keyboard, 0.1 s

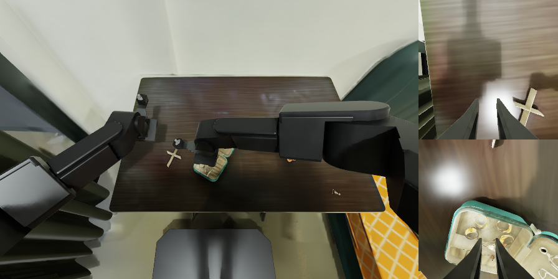R -6 597 258, 0 100 0, 19 0 98, 16. L -208 549 337, 2 93 37, 100 0 -8, 21. Base. Camera 637, 0 87 50, 100 0 0

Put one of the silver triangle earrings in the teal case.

R> f3 s1 x4
